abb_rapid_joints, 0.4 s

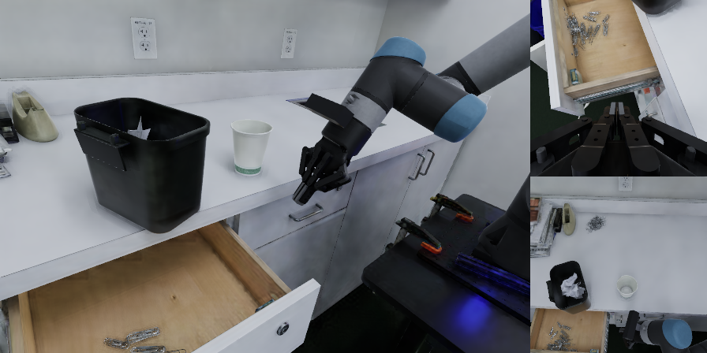R joints -160 -90 140 -158 -63 -48, 311 371 39, 11 52 -85, 96 -29 -5, 1. Camera 30 754 329, 62 -61 -49, -66 -75 11
MoveAbsJ [-160.4,-89.9,139.7,-158.0,-63.3,-48.5], vmax, fine, tool0;
g_MoveTo 1.2;

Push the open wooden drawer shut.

MoveAbsJ [-142.3,-81.5,144.0,-181.2,-77.0,-23.3], vmax, fine, tool0;
g_MoveTo 0.4;
